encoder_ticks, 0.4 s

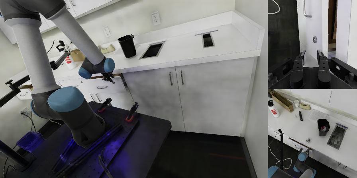R joints -168 -69 138 -181 -86 -89, 437 247 -35, 36 15 -92, 91 17 38, 29. Camera -154 -511 371, 62 60 -51, 52 -80 -30
133,1260,3622,-17,1074,1037,29

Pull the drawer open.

338,1386,3553,-105,972,1206,23
